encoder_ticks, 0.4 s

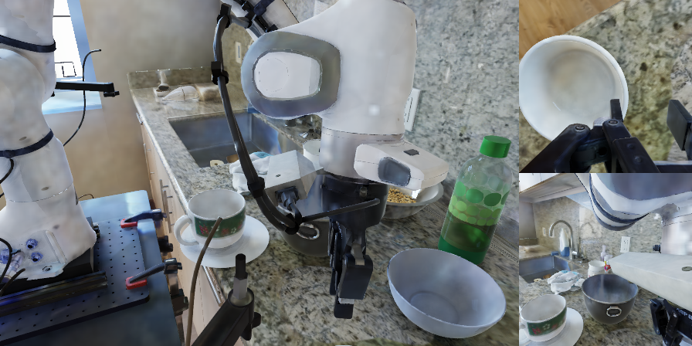R joints -9 19 -37 -124 0 141 -17, 379 -430 295, -12 -15 -98, 45 87 -19, 40. Camera 160 -680 631, 35 82 -45, 92 -39 0
1945,2264,1629,639,2051,3652,1850,40

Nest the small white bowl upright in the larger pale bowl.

1915,2303,1642,672,2088,3670,1840,40
